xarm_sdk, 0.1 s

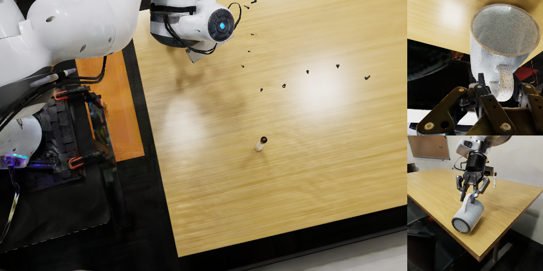R 532 202 106, -19 59 -78, -95 -32 0, 39. Camera 442 -394 1193, 6 21 -98, 96 -28 0
arm.set_servo_cartesian([531.6, 201.9, 106.2, -179.7, 38.3, -71.3])
arm.set_gripper_position(373)

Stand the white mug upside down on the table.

arm.set_servo_cartesian([524.6, 194.4, 116.0, -180.2, 21.7, -73.4])
arm.set_gripper_position(366)
